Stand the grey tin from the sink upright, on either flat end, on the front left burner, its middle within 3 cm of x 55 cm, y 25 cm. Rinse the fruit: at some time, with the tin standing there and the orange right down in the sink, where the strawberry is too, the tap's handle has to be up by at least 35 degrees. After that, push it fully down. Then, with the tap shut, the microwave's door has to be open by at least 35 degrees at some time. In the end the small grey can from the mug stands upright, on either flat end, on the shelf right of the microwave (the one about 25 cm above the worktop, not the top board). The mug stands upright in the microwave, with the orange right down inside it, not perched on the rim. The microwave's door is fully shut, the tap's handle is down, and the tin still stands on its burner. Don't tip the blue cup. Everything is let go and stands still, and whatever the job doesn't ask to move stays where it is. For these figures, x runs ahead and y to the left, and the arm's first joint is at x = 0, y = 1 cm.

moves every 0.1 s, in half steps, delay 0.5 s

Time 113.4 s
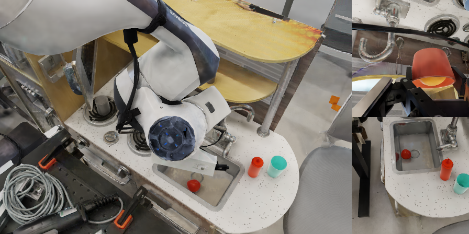C554 R510659366514574566402499522057e432525299

R437480553
R450484541
R449482545497504497490
R451482551499504496490
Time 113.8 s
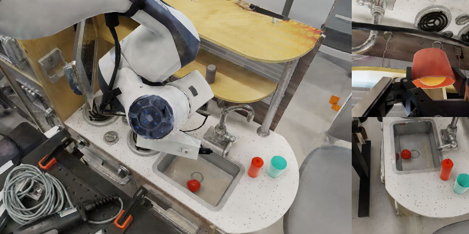C554 R502658375514574566403499523057e428524300

R446480561499506496490
R458484547496504495490
R458486553496504495490
R460488561496504495490
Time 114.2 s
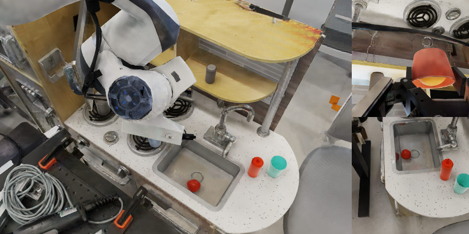C554 R494656382514574566403498523057e425523301

R459490570497504497490
R467500582496504495490
R476510589495504497490
R487518584493506498490
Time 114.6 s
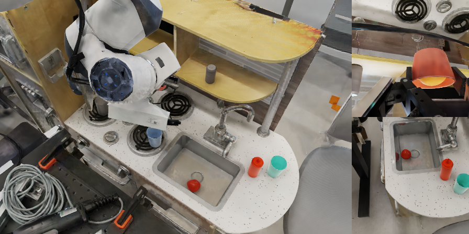C554 R486654391514574566403498523057e422523303

R499526589493506498490
R506528592493506498490
R509526581493506498490
R512526584493506498490
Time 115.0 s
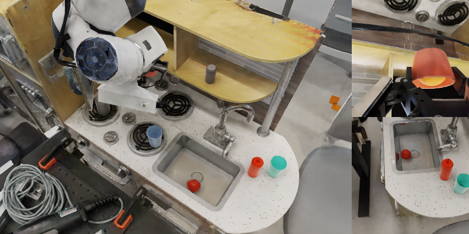C554 R480651402514573567403499522057e420525306

R516524589495506497490
R516522583495506497490
R517522574495506497490
R515526554495506497490
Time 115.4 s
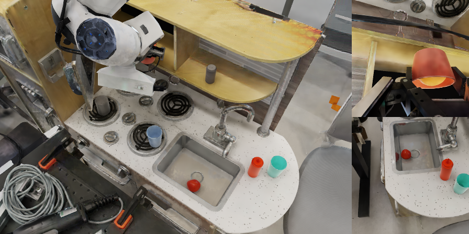C554 R479652413515573567403499522057e420529312

R514528538496506499490
R511526522497506499490
R510524512497506499490
R508516506497506499490
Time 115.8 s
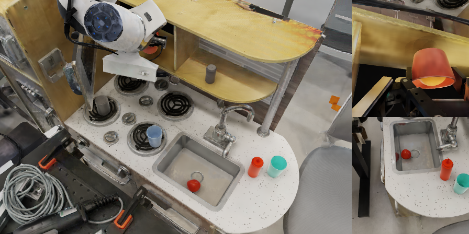C554 R480654424515573567403499522057e421535319

R506510505497506499490
R506508505497506499490
R503506503
R503506503497506499519
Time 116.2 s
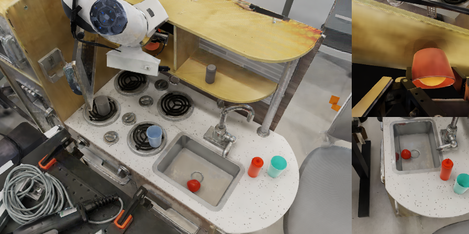C554 R481657430515574566403499522057e422539323

R501508502497504499519
R501506502500504500519
R501504502500502500512
hold
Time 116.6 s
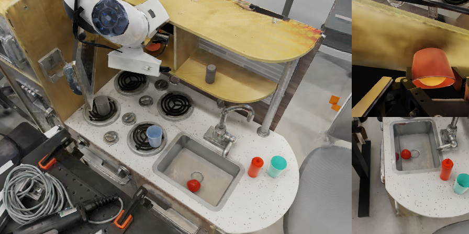C554 R482657430515574566403500523057e423540324

hold
hold
hold
hold
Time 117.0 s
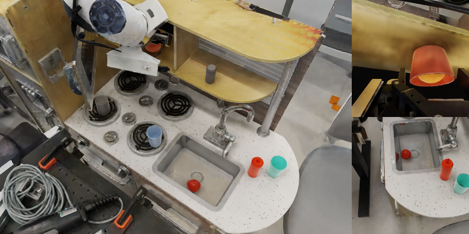C554 R482658430517574565403500525076e423541324

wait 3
R495490477
R492482456
R488470430
R484458411
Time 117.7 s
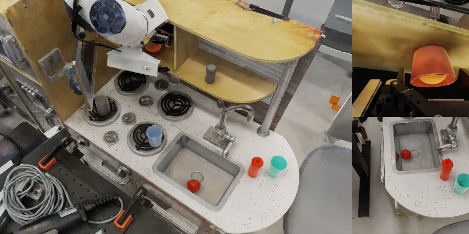C554 R482658430517574565403500525076e423541324

R481450399
R476448398
R474450405503496503500
R475460426504496505500
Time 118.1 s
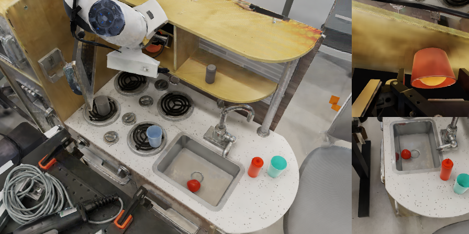C554 R482659428518574564403501526076e423539323

R476466436504496505500
R479472446506496505500
R481478452506496505500
R484480457506496505500
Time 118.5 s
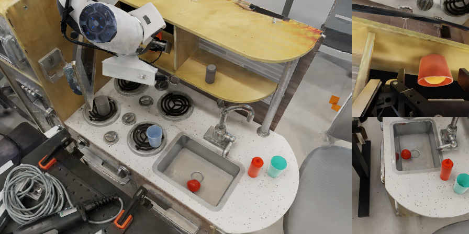C554 R482654416520575563404503527076e421533317

R486480462506496505500
R487480466506496505500
R488480468505496503500
R488480470505498503500
